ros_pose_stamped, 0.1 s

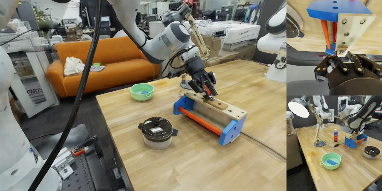R 665 -37 149, 6 -67 -74, 100 6 2, 47. Camera 160 -330 457, 45 75 -49, 84 -54 -5
pose: {position: {x: 0.6647, y: -0.0372, z: 0.1494}, orientation: {x: 0.644, y: 0.675, z: -0.240, w: 0.270}}
gripper: {position: 0.0466}

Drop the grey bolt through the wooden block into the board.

pose: {position: {x: 0.6638, y: -0.0342, z: 0.1820}, orientation: {x: 0.643, y: 0.675, z: -0.241, w: 0.270}}
gripper: {position: 0.0462}
